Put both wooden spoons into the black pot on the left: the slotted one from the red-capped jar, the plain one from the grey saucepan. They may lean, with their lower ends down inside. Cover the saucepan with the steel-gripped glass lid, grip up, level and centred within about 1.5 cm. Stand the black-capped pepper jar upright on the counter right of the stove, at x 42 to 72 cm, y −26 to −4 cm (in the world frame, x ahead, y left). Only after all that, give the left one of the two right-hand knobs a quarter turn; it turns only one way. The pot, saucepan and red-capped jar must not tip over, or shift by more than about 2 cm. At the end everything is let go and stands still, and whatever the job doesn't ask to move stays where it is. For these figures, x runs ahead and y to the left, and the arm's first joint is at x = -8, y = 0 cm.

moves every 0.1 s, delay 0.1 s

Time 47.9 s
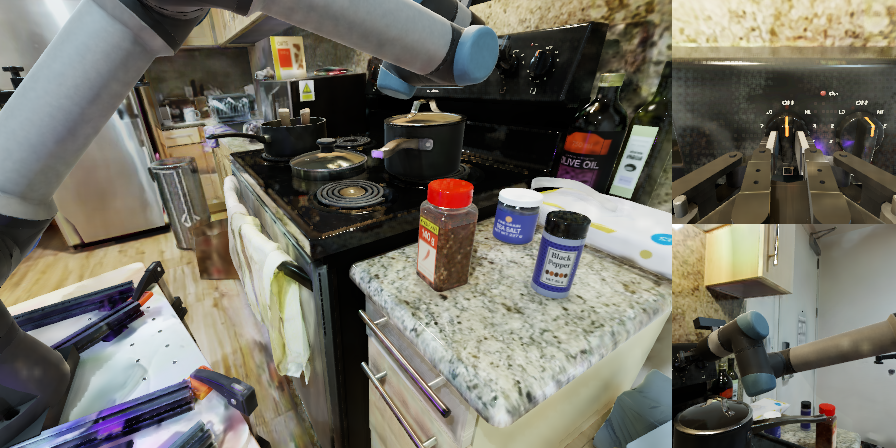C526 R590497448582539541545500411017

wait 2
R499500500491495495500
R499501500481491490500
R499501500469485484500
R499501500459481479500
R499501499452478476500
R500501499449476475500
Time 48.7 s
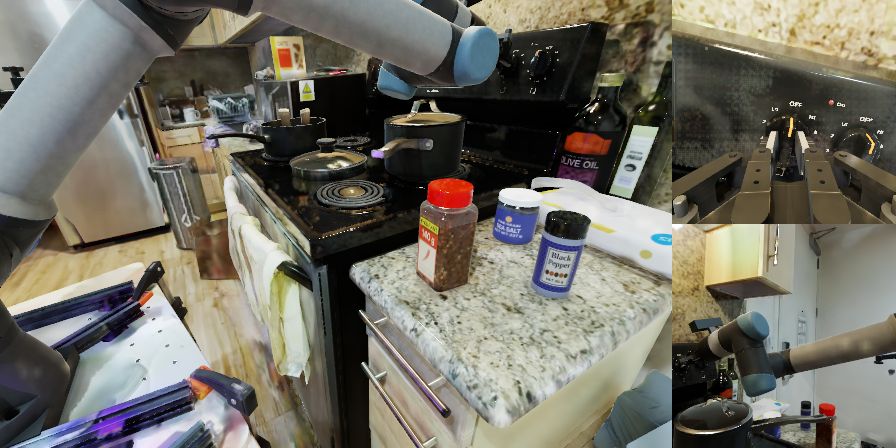C526 R590497448582539542551480417017

R500502499447475474500
R500501499446475474500
R500501499446475473500
R500501499446475473500
R500501499447475473500
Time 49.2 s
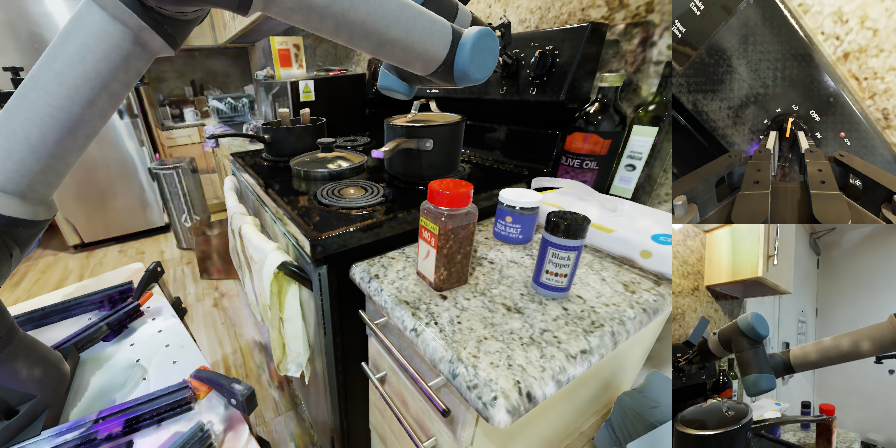C526 R590498448582539542555425462017

R500501499448476474500
R500501499456480478500
R500500499465484482500
R500500499477489488500
R499500499486493493500
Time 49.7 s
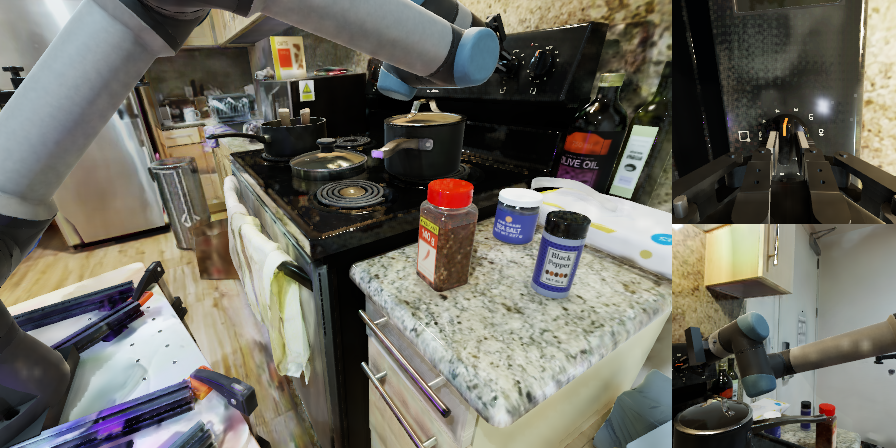C526 R590498448582539541537408512017

R499500499492496496500
R499500499496498498500
hold
hold
hold
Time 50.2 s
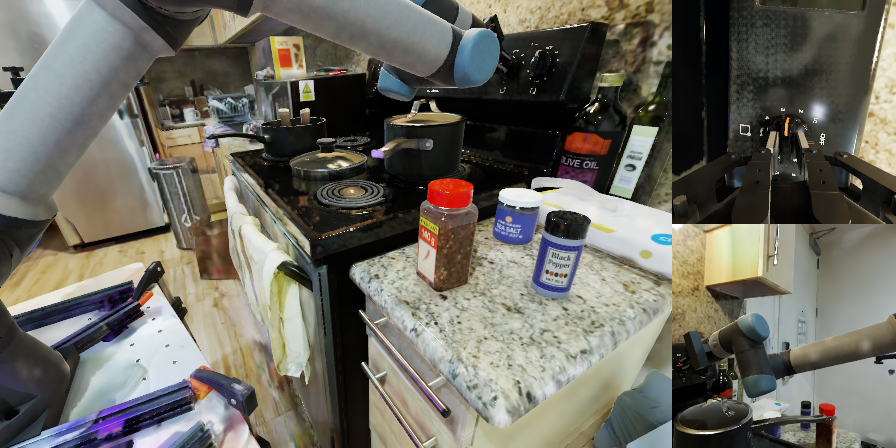C526 R590498448582539542530408526017

hold
hold
hold
hold
hold
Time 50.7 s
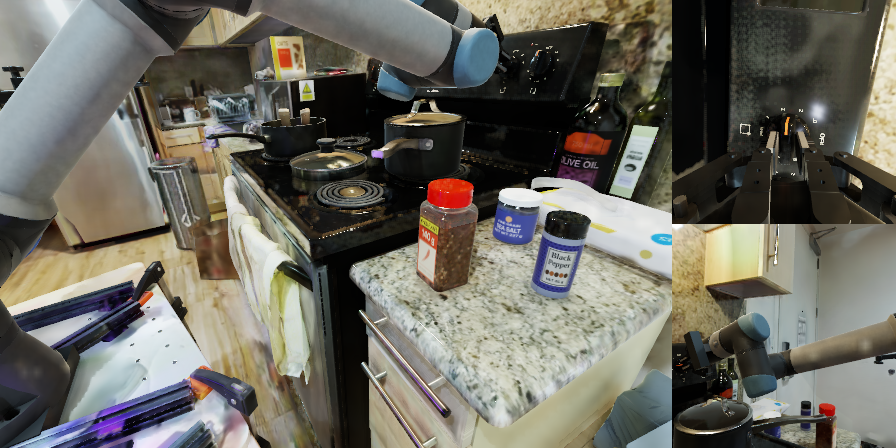C526 R590498447582539542530408526017

hold
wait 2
R501501500500500500533
R500501500500500500533
R500501500500500500540
R500500500500500500540
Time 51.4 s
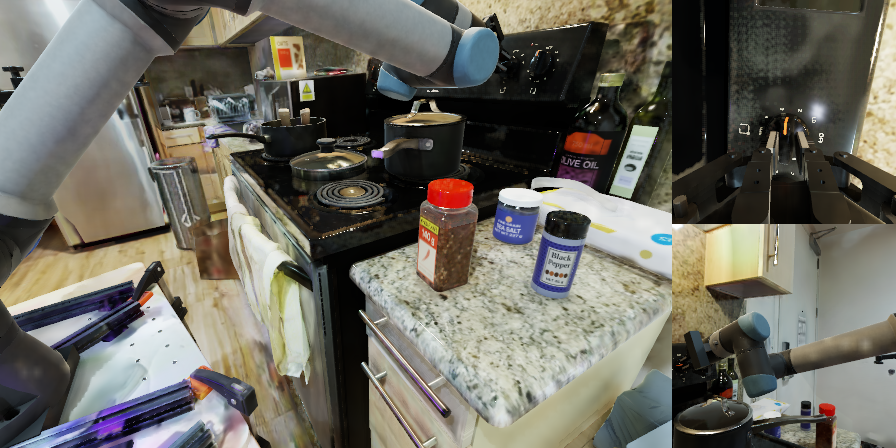C526 R590498447582539542530408526017

R491497495500500500540
R481493491500500500527
R469483485500500500525
R460475480500500500522
R460472480500500500522
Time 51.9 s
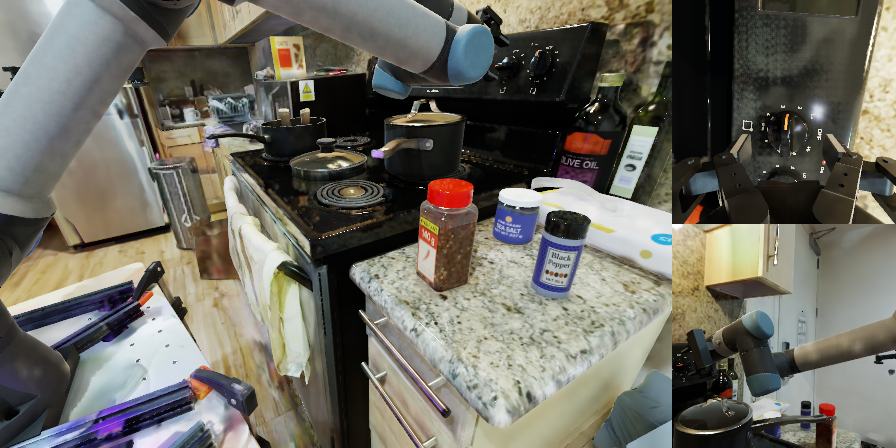C526 R586496445582539542530408526066

R462472482500500500516
R471478486500500500509
R479484490500500500506
R487490494
R492494497
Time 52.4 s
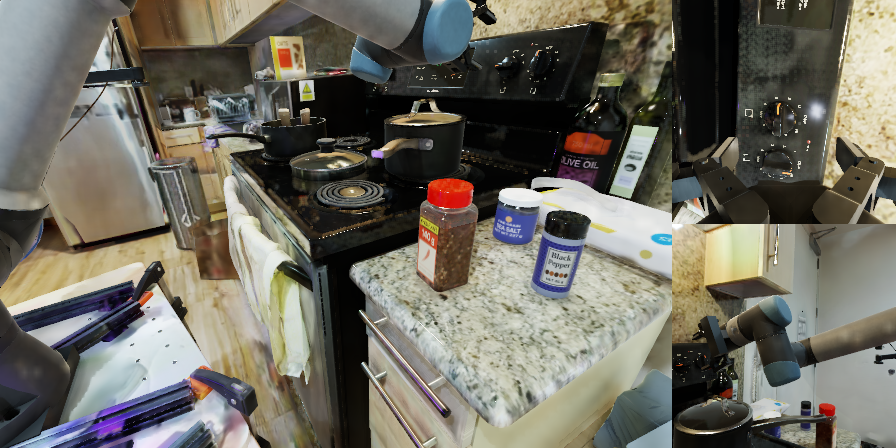C526 R577489441582539542530408526085

R496497499
R498499500
hold
hold
hold
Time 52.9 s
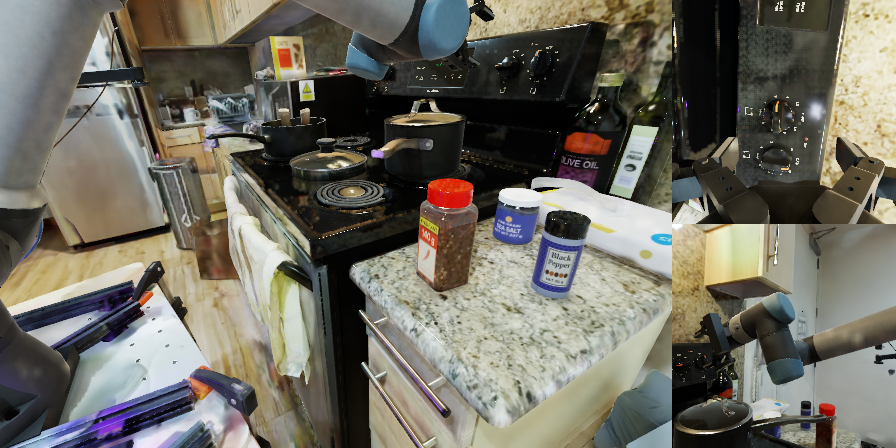C526 R575488440582539542530408526085

hold
hold
hold
hold
hold
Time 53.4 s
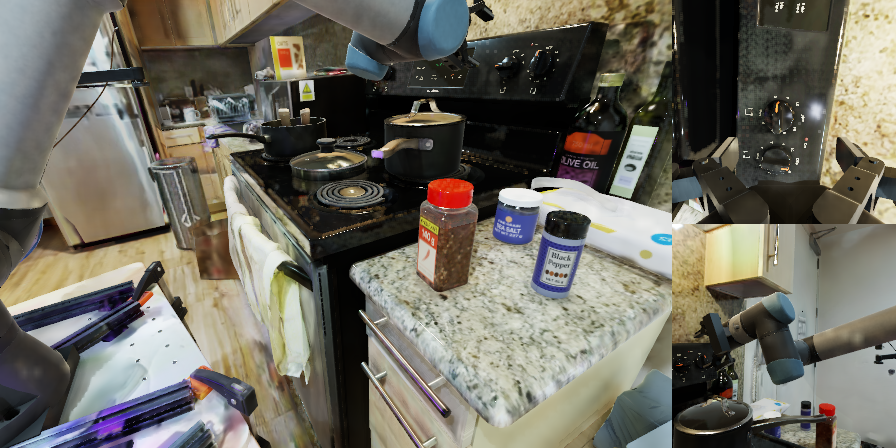C526 R575488440582539542530408526085

hold
hold
hold
hold
hold
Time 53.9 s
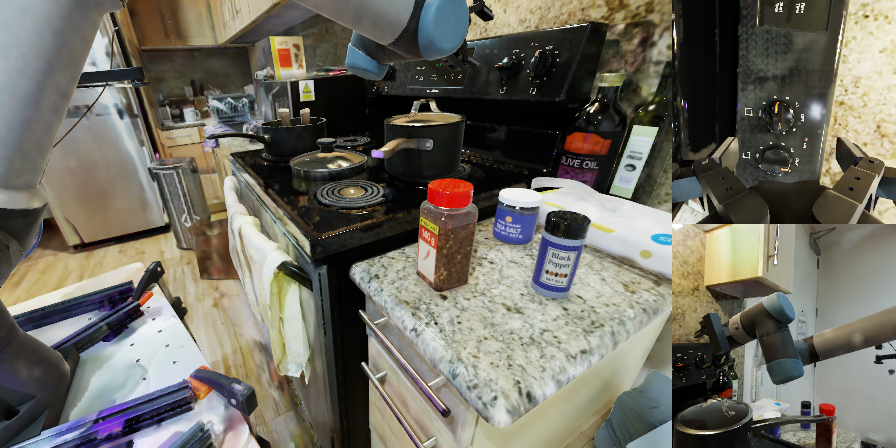C526 R575488440582539542530408526085

done
